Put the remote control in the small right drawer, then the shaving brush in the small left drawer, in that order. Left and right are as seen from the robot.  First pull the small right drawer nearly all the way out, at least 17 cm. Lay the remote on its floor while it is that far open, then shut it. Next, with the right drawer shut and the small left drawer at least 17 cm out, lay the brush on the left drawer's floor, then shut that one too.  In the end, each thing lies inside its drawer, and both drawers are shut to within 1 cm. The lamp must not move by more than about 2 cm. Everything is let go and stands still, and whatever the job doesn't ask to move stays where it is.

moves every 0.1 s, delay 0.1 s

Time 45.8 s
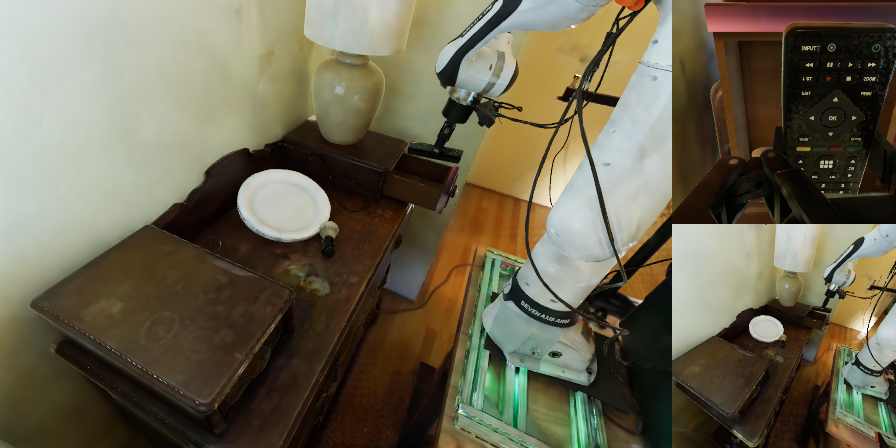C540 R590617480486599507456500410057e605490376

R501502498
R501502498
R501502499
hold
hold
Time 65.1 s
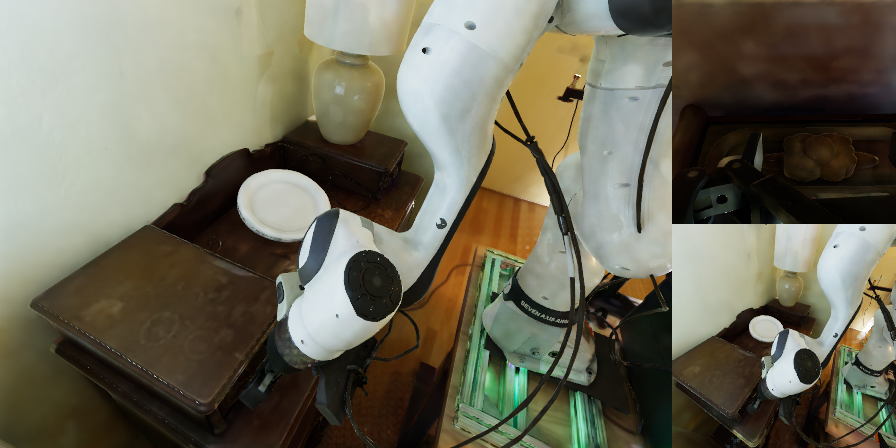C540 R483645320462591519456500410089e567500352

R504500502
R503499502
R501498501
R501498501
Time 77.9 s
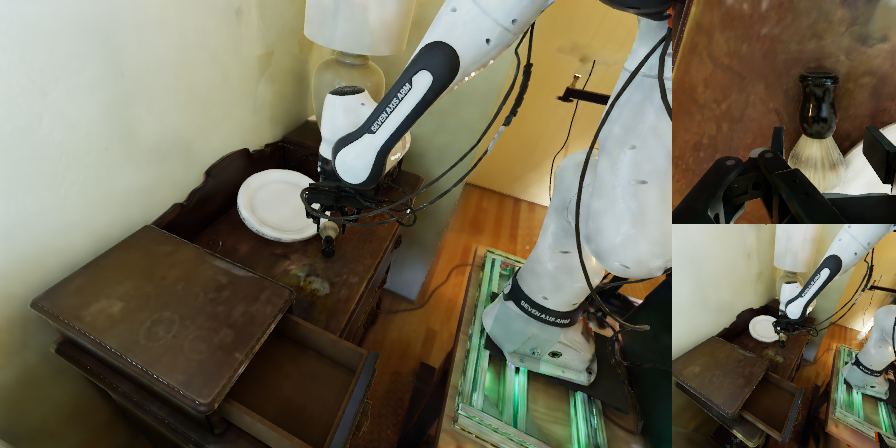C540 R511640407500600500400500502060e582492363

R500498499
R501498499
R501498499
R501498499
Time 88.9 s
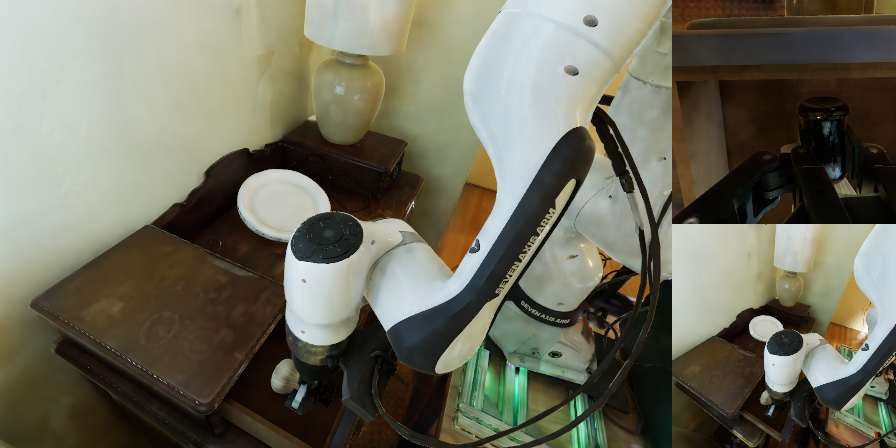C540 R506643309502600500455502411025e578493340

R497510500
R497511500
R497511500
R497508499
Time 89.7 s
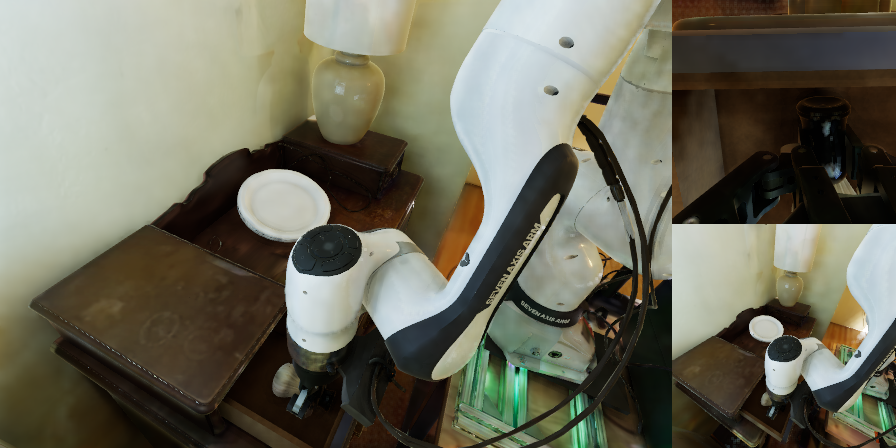C540 R506647309502600501455502411030e575495339

R497501499500499502524
R499501500500500501514
hold
hold
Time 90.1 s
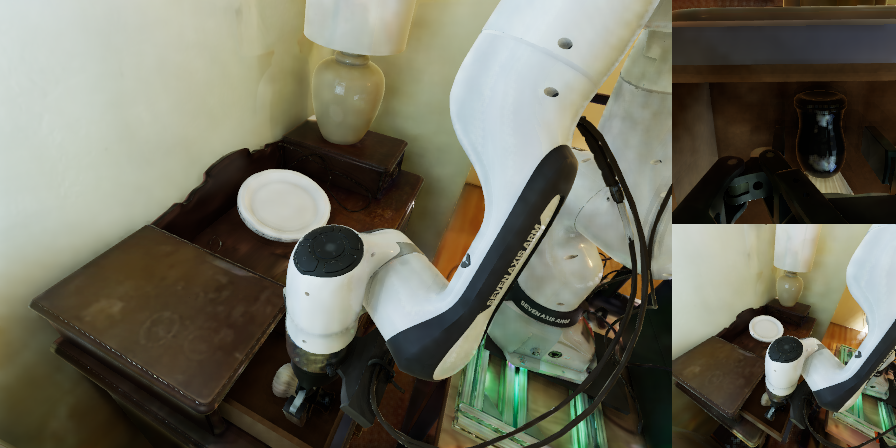C540 R505647309501600501456501410059e575495339

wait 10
R503488499
R506475498
R512455495500500502500
R520437493501500503500
R531437489503500506500
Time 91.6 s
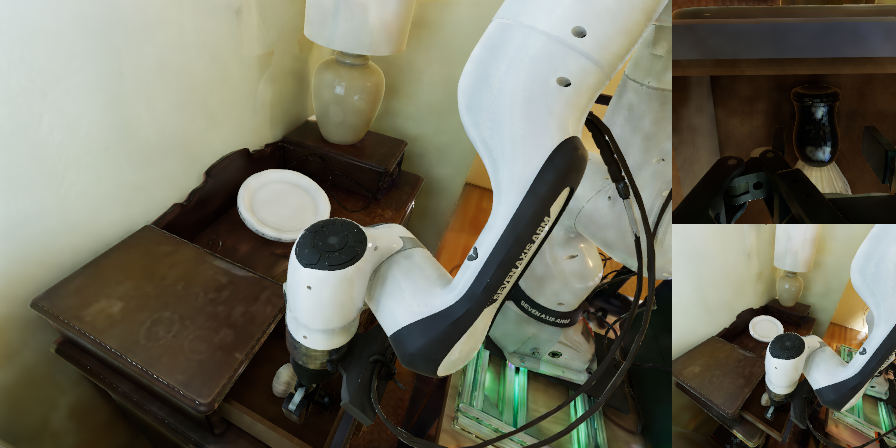C540 R504643309499600501456500410058e579493340

R539443487504500508500
R549461485506500510460
R554477485506500510460
R554487485506500510460
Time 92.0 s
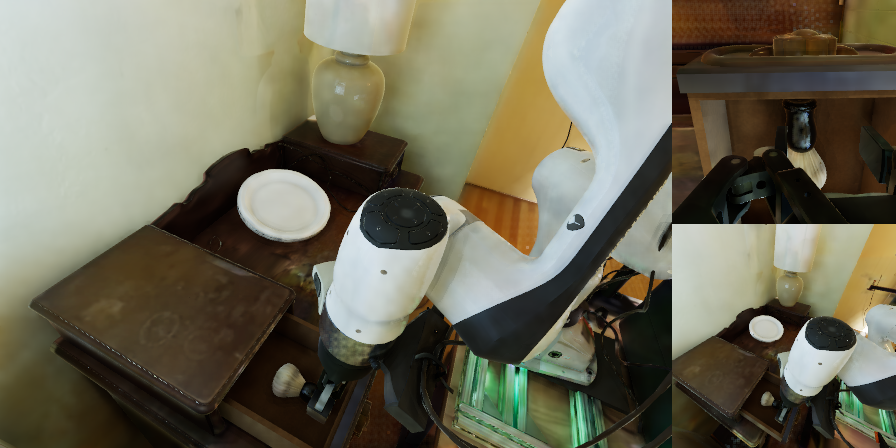C540 R512629304490599504456500410050e596487343

R550494484506500511460
R547498484505500512466
R540509486504500511476
R533519489503500509487
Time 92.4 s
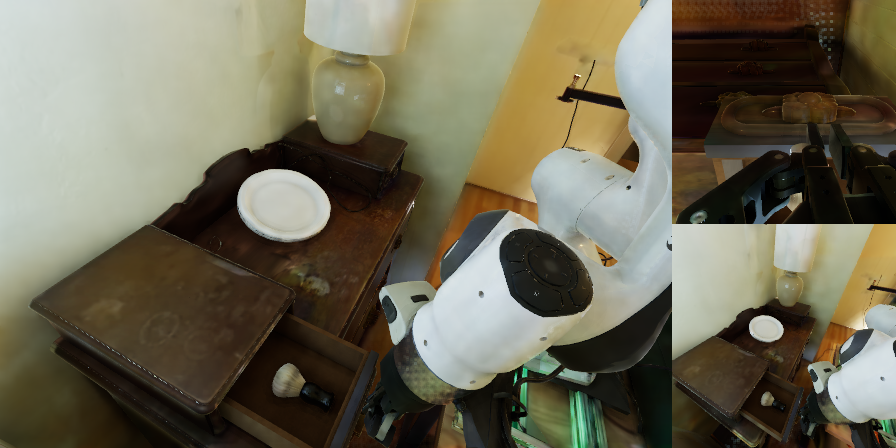C540 R527628298480597511456501410008e607486343

R520531495502501506500
R509539499501501503500
R496538501
R487534501498501497500
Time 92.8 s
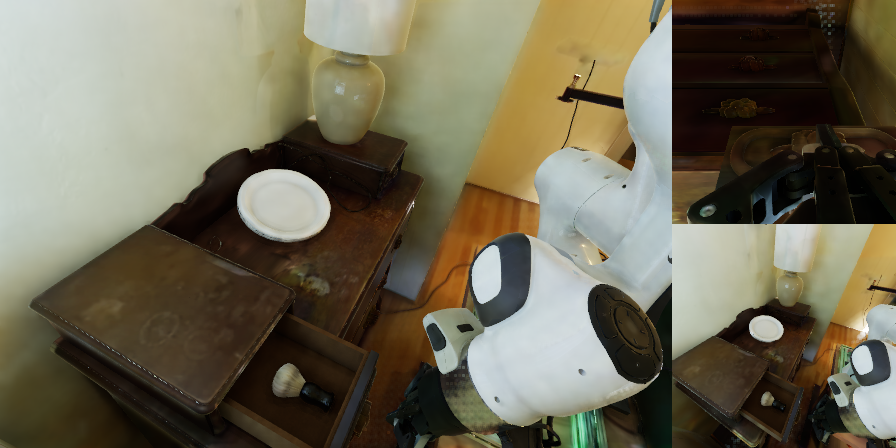C540 R535636297472595514457501410000e605486340

R476521500498501497500
R469511501
R460505505
R455502511
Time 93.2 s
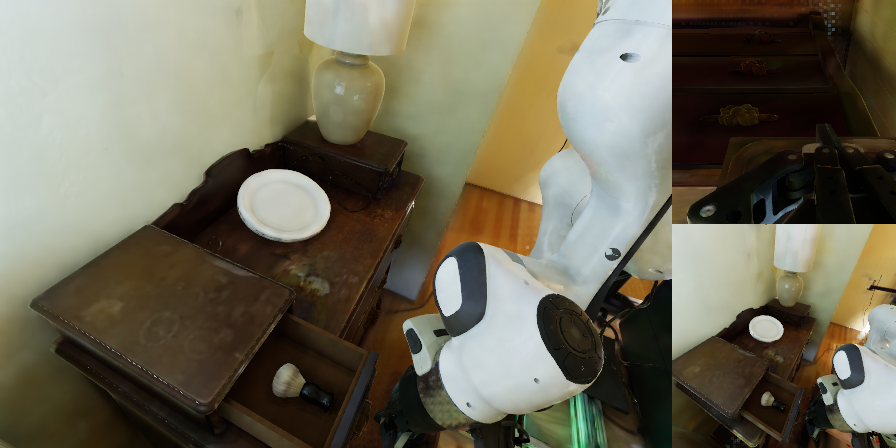C540 R530643300474596514455501411000e593488340

R451501514
R447500517
R445500518
R445500519
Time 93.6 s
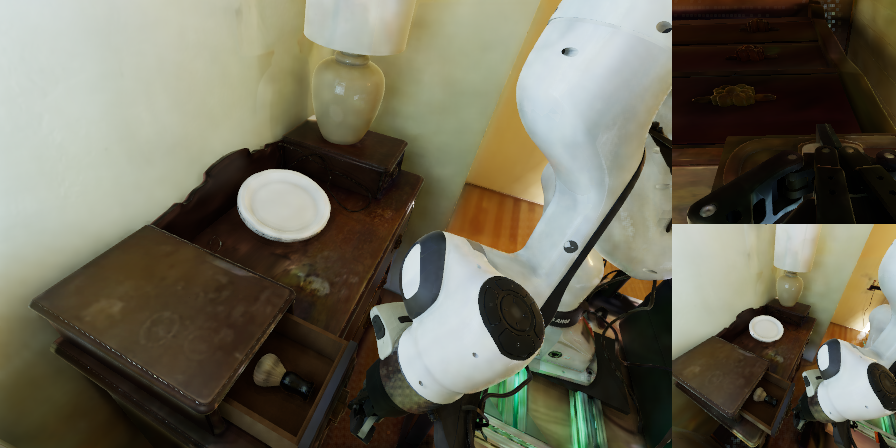C540 R520643305474596514454500411000e586490342

R444500519
R444500519
R445500519
R457500512
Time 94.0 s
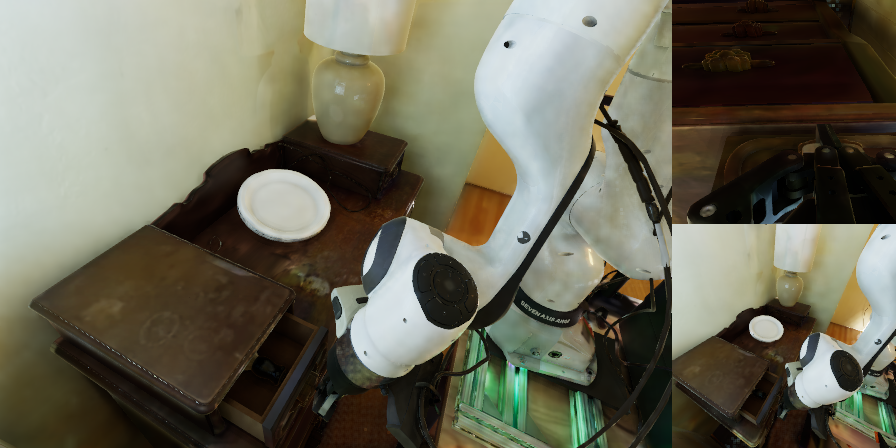C540 R507643311474596514454500411000e580492345

R461500511
R465500509
R467500508
R469500508
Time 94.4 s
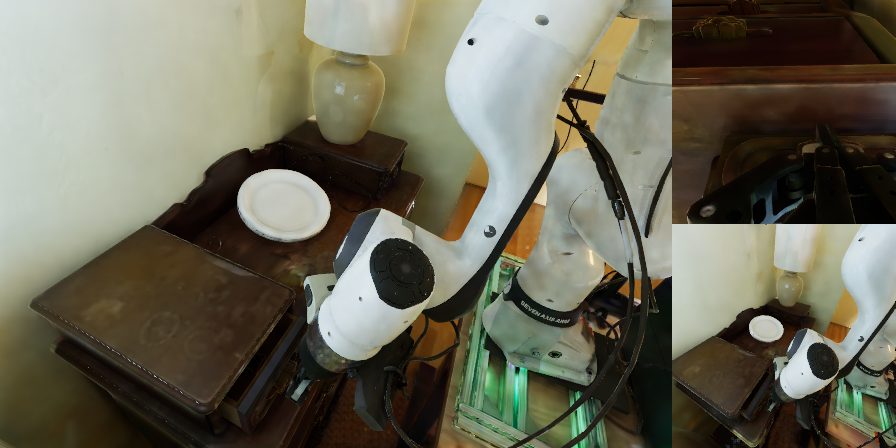C540 R498643315474595514455500411000e576494347

R472500507
R475500506
R478500504
R479500504
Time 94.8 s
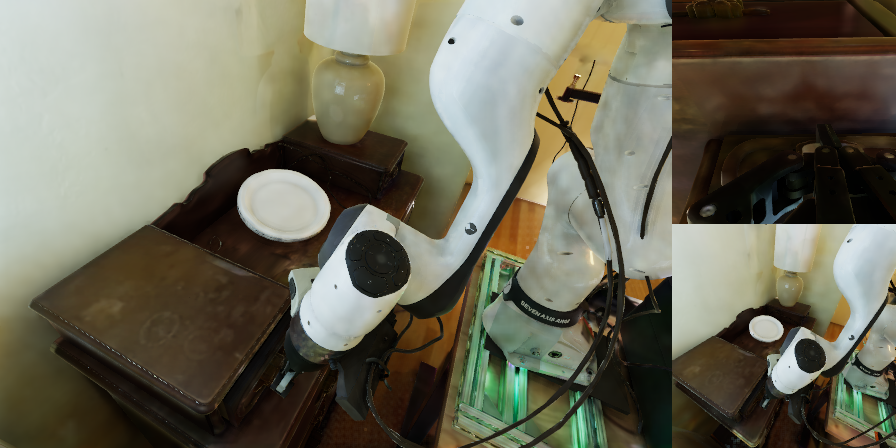C540 R492643317473595513455500411000e573495348

R480499504
R481499504
R482499504
R483499504
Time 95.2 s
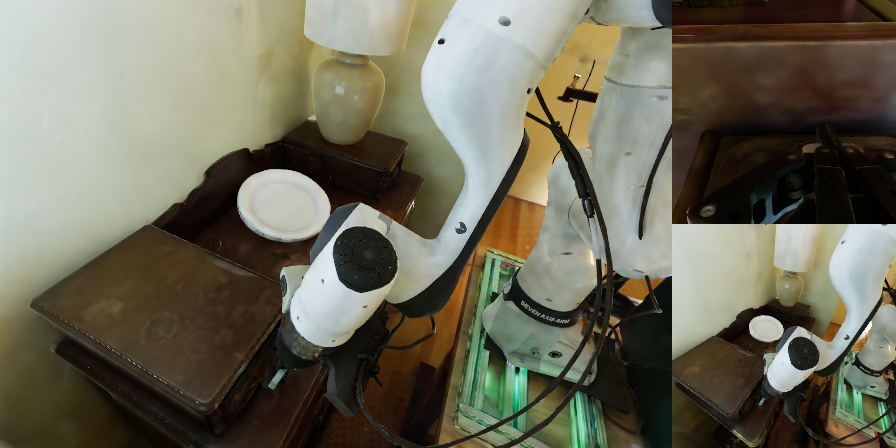C540 R489643318473596513455500410000e572496349

R486499504
R488499503
R489499502
R490499502
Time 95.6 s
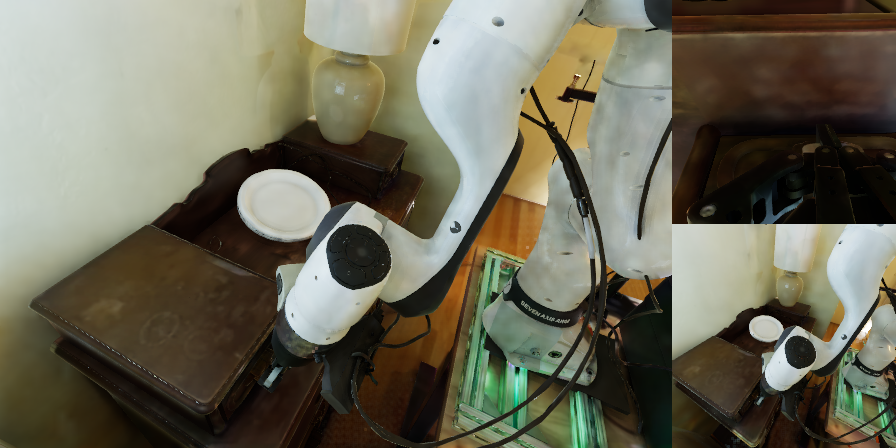C540 R488643319473596513456500410000e571497349

R490499502
R491499502
R494499502
R497500501
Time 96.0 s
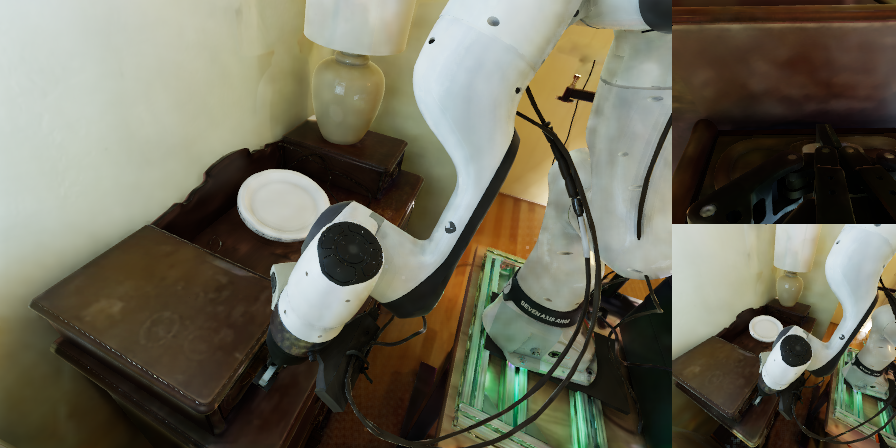C540 R486643319474596513456500410000e570497349

hold
R509495496
R518489491
R523478489501500500540
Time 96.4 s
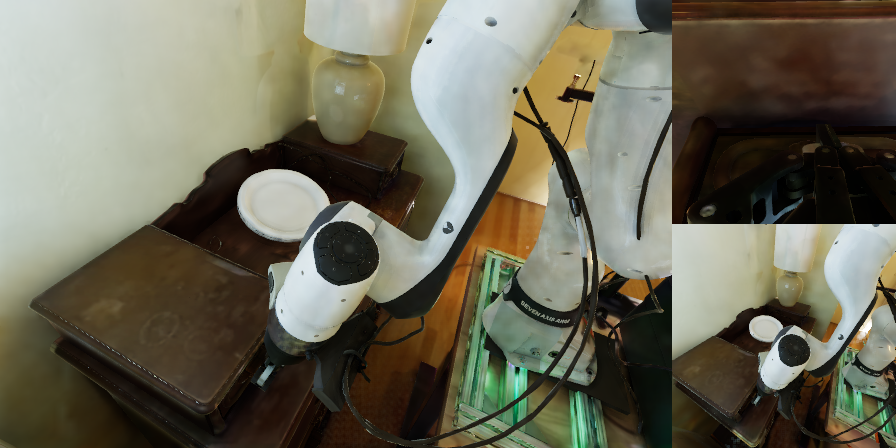C540 R486643319474596512456500410000e571497349

R529467488501500500540
R531457492502500501540
R531451496502500501540
R528458502503500501540
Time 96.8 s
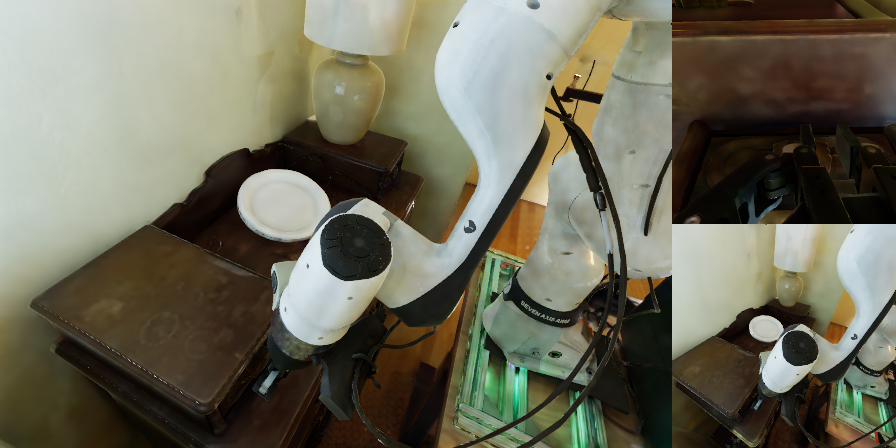C540 R489636314475596511456499410028e576494347

R525467505503500501540
R522480507502500501540
R519491507502500501537
R516497507502500500527
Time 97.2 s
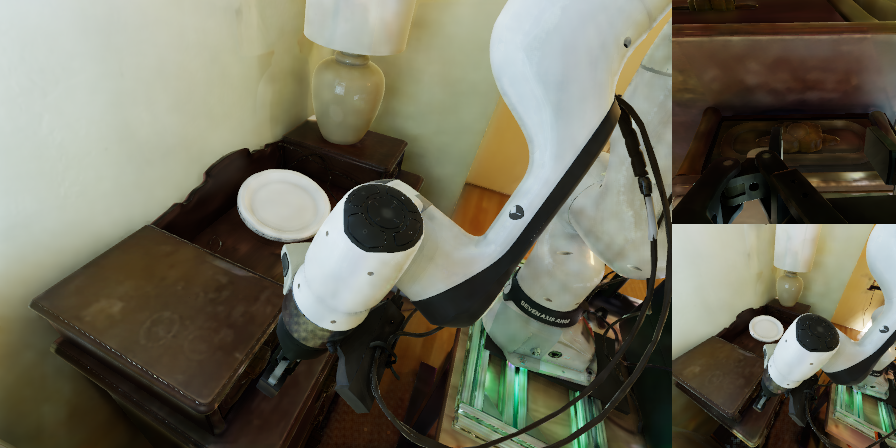C540 R492627313474596512456499410067e587490345

R514499506501500500517
R513499505501500500507
R512498504
R510497503
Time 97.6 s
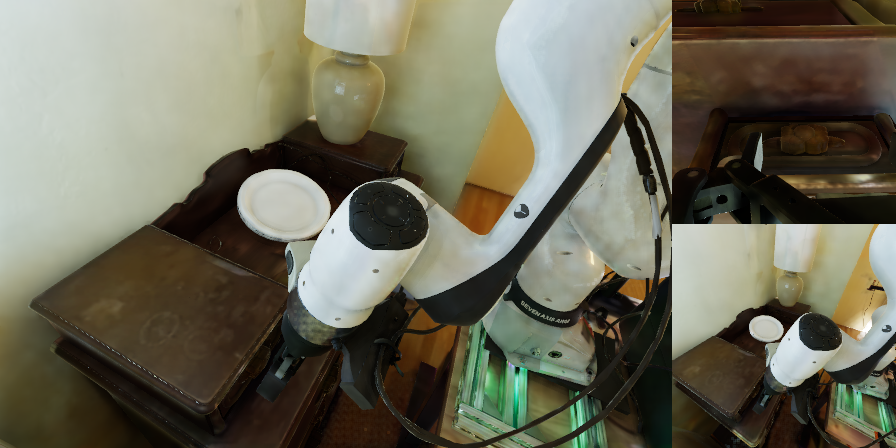C540 R493627314475596512456500410089e588489345

R507496501
R504497501
R501498500
hold
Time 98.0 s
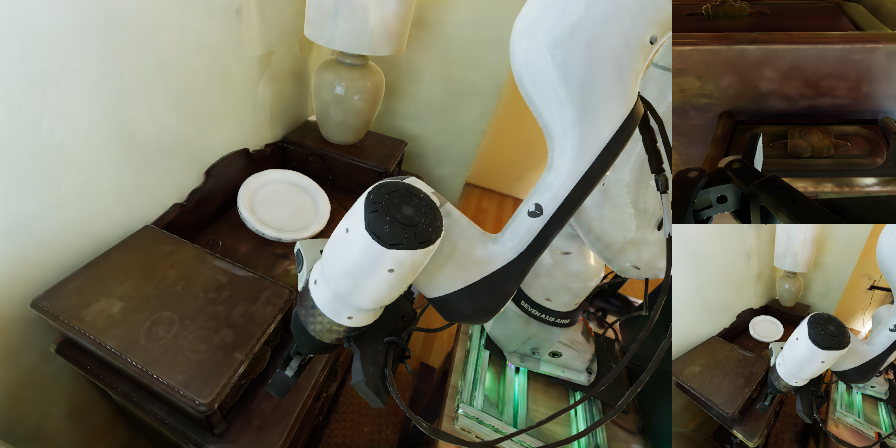C540 R496626315474596513456501410089e591488345

R498501499
R498502498
R498502498
R498502498
R498502498
R498502498
R499502498
R499502498
R499502499
R499502499
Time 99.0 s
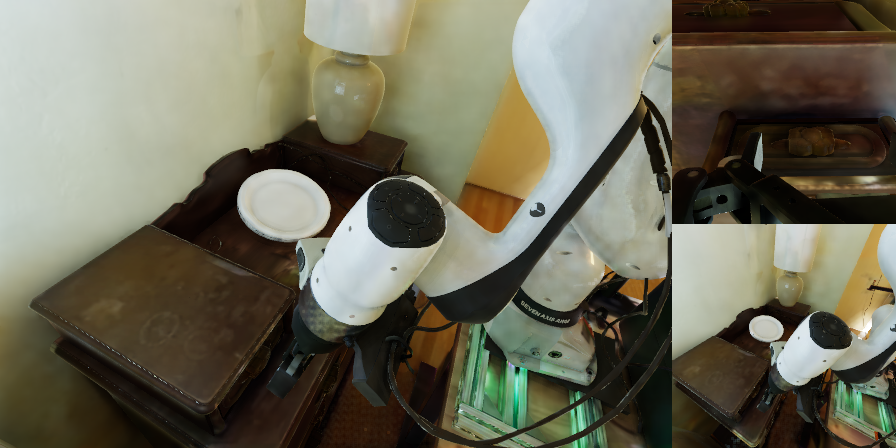C540 R496626315474596513456500410089e592488345

hold
hold
R498499500
R498499500
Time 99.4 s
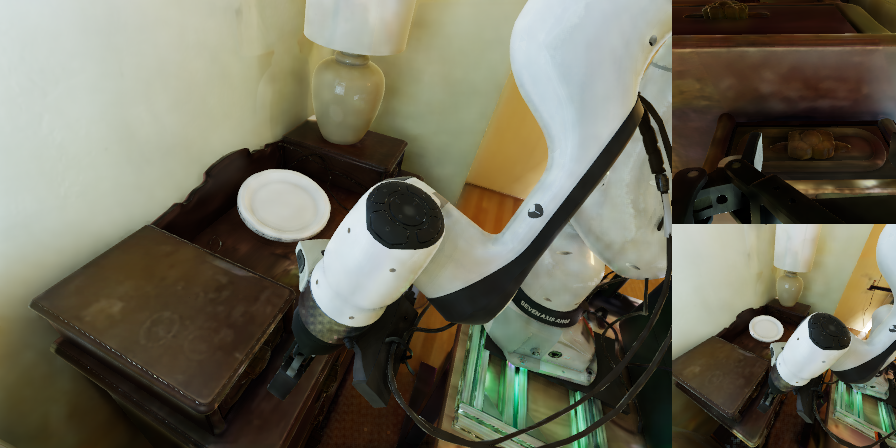C540 R496626314474596513456500410089e591488345

hold
hold
hold
hold
hold
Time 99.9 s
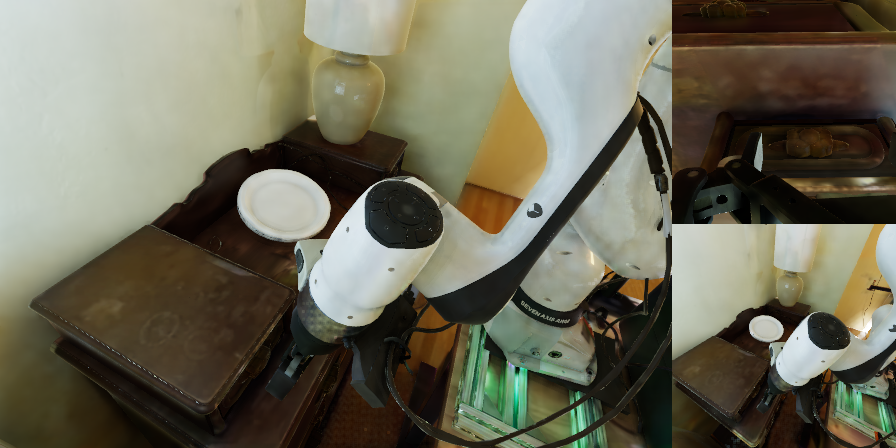C540 R495626314474596513456500410089e591488345

hold
hold
hold
hold
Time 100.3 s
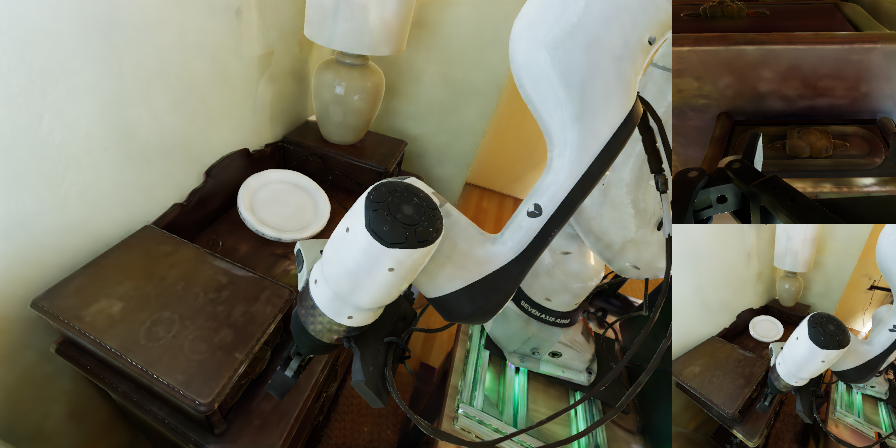C540 R495626314474596513456500410089e591488345

hold
hold
hold
hold
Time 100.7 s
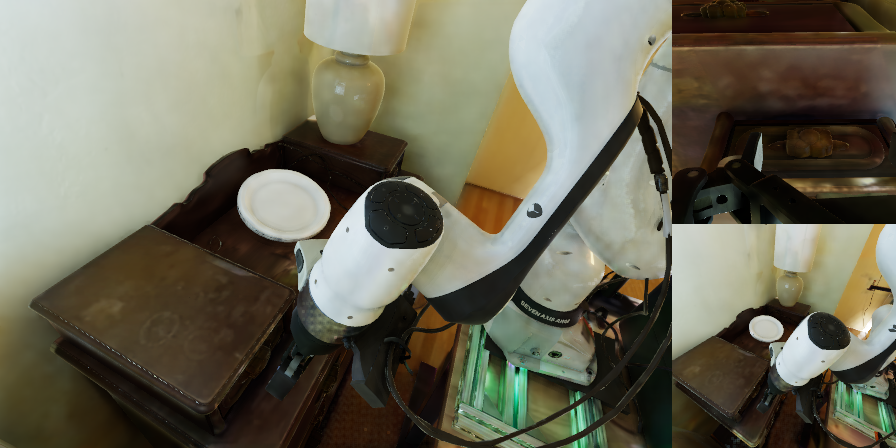C540 R495626314474596513456500410089e591488345

done
